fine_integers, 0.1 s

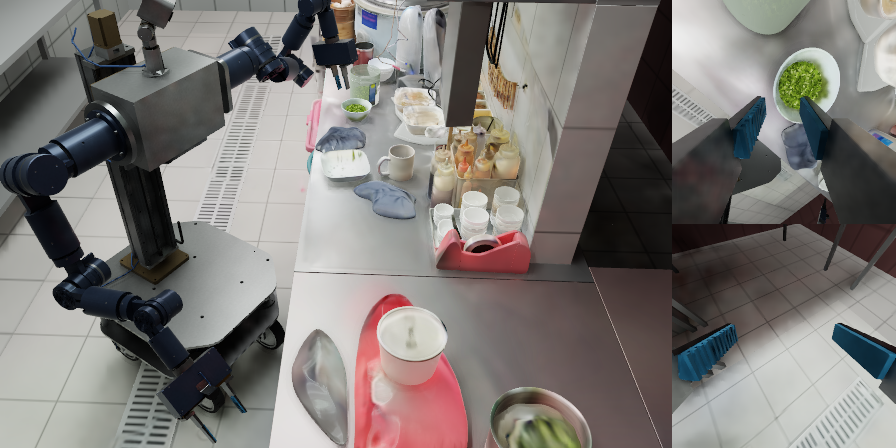R 641 -440 -144, 75 -4 -66, -4 -100 2, 92. L 193 704 116, 30 -1 -95, 95 -3 30, 30. Base. Head 41 31. Camera 1299 -946 1108, -44 64 -64, 82 57 0
64095,-43968,-14418,28303,-393,12843,9150,19255,70414,11572,20876,20238,3064,3032,0,0,0,7179,5483

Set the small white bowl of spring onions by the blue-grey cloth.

64121,-43942,-14430,28298,-401,12861,9150,19225,70392,13823,20888,20213,3103,3040,1,0,-14,7176,5473
